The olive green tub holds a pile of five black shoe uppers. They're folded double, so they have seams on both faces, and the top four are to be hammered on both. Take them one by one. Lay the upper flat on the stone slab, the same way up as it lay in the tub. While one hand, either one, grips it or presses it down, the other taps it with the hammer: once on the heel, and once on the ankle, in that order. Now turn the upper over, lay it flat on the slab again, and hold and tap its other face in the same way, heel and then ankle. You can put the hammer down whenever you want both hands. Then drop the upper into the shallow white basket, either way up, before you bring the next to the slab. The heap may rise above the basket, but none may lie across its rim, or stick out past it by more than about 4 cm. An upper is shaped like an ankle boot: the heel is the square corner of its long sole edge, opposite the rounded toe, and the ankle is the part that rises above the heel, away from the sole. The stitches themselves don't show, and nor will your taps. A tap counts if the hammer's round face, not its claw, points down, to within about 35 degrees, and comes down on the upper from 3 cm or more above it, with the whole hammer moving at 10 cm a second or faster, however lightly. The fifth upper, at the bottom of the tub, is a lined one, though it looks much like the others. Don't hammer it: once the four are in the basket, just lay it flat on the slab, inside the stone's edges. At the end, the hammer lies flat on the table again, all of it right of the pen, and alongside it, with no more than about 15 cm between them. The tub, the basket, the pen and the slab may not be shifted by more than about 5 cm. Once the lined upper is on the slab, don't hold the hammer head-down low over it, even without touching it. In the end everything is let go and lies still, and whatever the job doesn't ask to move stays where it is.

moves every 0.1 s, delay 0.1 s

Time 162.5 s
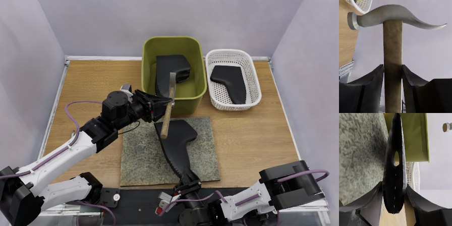C559 R514707316453516587520406528031 L501660359574521564501404529028

R499459510490494526490 L465491491496509503490
R498459512489494527490 L466493490496509502490
R498461512488493527490 L466495489496510502490
R498466512487492525490 L466496488497511501490
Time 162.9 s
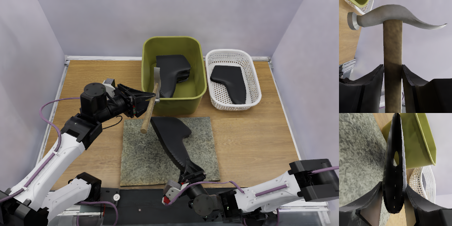C559 R514697320445514583541418541031 L487656360574522563503405531028

R499470511487490523490 L466498488497511501490
R498472509486489523490 L467500487497512500490
R498472507485488524490 L468501486497513500490
R496471505484488524490 L469501485497513499490
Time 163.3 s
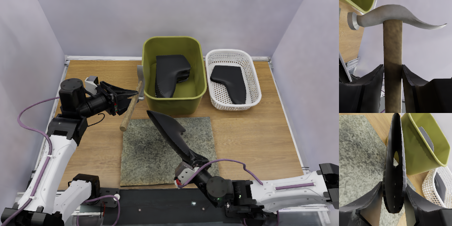C559 R515691326438514577554436555031 L473654361575523563504405530028

R495471503483487525490 L469502486496514499490
R494468501483487525490 L469504486494514498490
R492463499483487527490 L471505486493514497490
R491458497483487528490 L474506485493513495490
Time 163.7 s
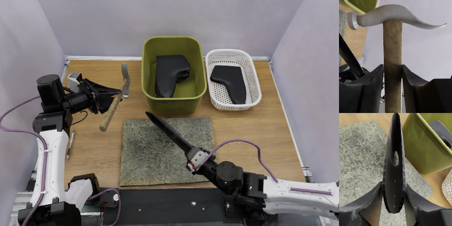C559 R518691330431519570559458569031 L460653361575523562508404527028

R490457496483487529490 L488506483492513494490
R490458495483486528490 L500504481492512492490
R489462493483485527490 L509501482492511491490
R488464491483484527490 L510499483492509490490
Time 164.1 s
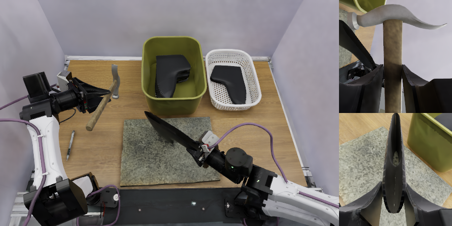C559 R520689334426520564562487577030 L452655361576527559513404527028

R488468490483483526490 L509497486492508489490
R488471489482482525490 L508496488492507489490
R488474488482481524490 L508496489492507490490
R491474492483483523490 L506497491493505491490
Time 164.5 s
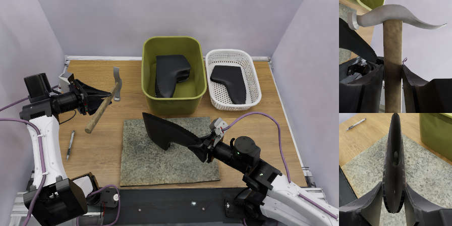C559 R521688335419519555558519579030 L453655359579526556512405528028

R494477496484484522490 L505497493494504493490
R496479497485484521490 L504498494496502495490
R499482498486484520490 L503499496497501497490
R502484500487485519490 L501500498
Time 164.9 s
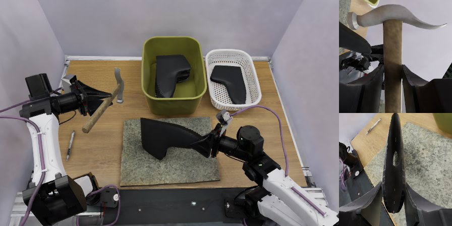C559 R523691338413521544548551571030 L454654358582523552507405531028

R507489501488487517490 L510509494498502500490
R509490502489487516490 L519517490499505501490
R512494502490488515490 L527525486499506502490
R514498503489489514490 L528531485499506503490
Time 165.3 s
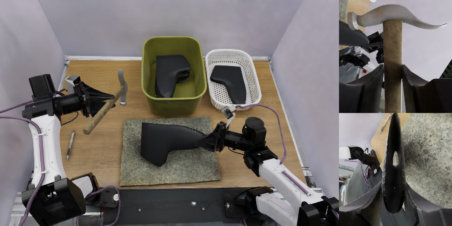C559 R528695341408519535536576554030 L458655355585523547507406532028

R516502501489490512490 L525532490500504504490
R517504501489490511490 L523534495501502506490
R516507499489490509490 L523536498501501506490
R515509499488491508490 L523536499502500507490
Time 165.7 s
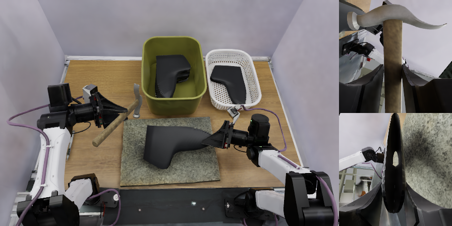C559 R535701343406516529525592531030 L468662347591523535511406533028

R513509500488492508490 L523535500503499506490
R511510501488493507490 L523534501504498506490
R507512499487494507490 L524533502504498506490
R503513497486495506490 L524532503504498506490
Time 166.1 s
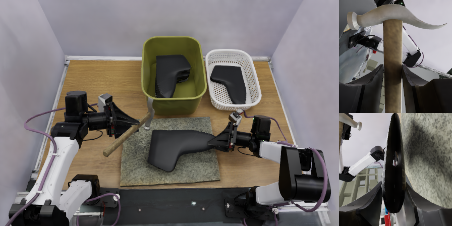C559 R541708345404516524518598506030 L477671341593526526516407534028

R500515496493495505490 L523530505505497506490
R498515497501495504490 L519527508506495505490
R497514500508495503490 L516524510507494504490
R496505501512495503490 L509516515508492503490
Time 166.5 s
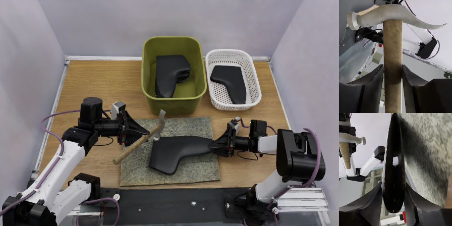C559 R542717343404518521515598484030 L485679335594529517522409534028

R496503501514495503490 L507513516508492503490
R496504500514495502490 L507511516508492503490
R496507499513496501490 L507513514507493503490
R496508498512496500490 L507515513506493502490
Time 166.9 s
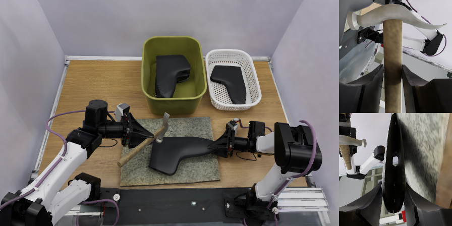C559 R542719344403515521513598486030 L488681334594530516524408532028

R496507498512496500490 L506515514506493502490
R496509498511497499490 L506514515506493502490
R496510498511497499490 L506512514507493502490
R495510498510497498490 L505510515507493502490
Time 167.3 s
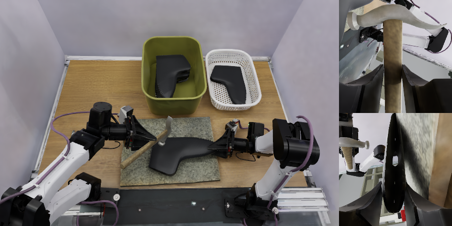C559 R543721344403513520510599488030 L490683333594531514525409533028

R495508498510497497490 L503509515507492502490
R495507498509498496490 L501508516507491501490
R495506498509498496490 L500507517507491501490
R495506498509498496490 L500507517507491501490
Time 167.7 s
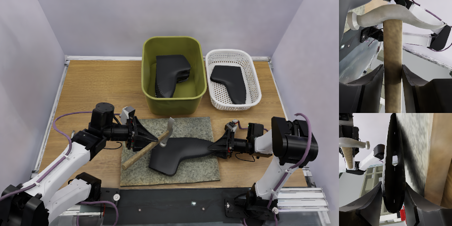C559 R543722344403511520509599489031 L491684333594531513526409532028

R495506498509498496490 L500505516507492501490
R495506498509498496490 L500505516507492501490
R496505499508498496490 L500504515506492501490
R497505499507499496490 L500502513506494501490
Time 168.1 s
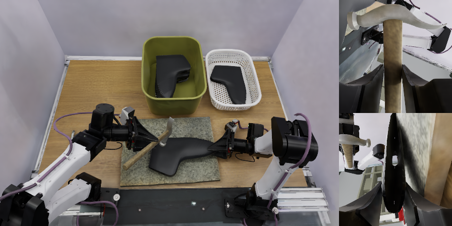C559 R542722344403511520509599492031 L491686334593532516526409532028

R497505500505499496490 L500498511505495500490
R498504500502500497490 L501496507505497500490
R498503500 L501497504503499500490
R499503501
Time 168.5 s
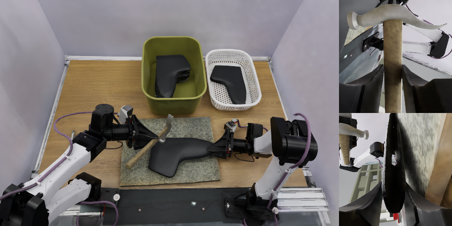C559 R542722344402511518510599497030 L491686337592532522525408530028

R500503501
R500503502
R500502502
R501502502
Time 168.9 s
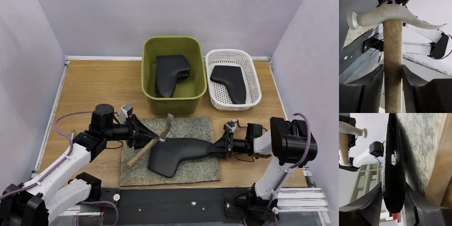C559 R541723343402511518510599497030 L491686337592532522525408529028

R501502503
R501502503
R501501503
R501501503
R501501503
R501501502
R501501502
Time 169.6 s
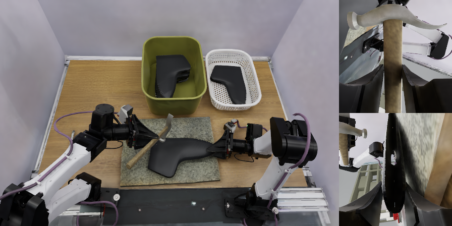C559 R541723343402511518511599496030 L491687337592532522525408529028

R501501502
R501501502
R501501502 L496509500
R500501502 L492520501501502501490
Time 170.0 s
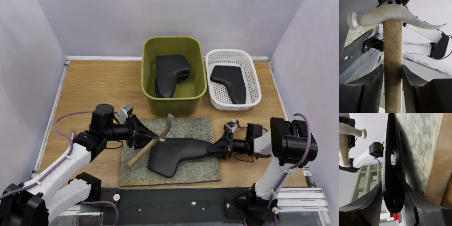C559 R541723343402512519511599495030 L491687337592532522525408529028

R500501502 L489531502501502502490
R501501502 L486540503502502503490
R501501502 L485546501501502502490
R501501502 L485546500
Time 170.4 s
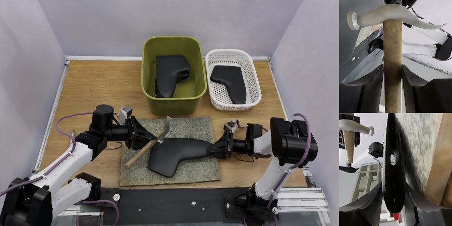C559 R541723343402512519511599495030 L489693338592534521528408529028

R500501502 L485545499503502499490
R500501502 L485543499503502498490
R500500502 L493521496
L500503495500498503490
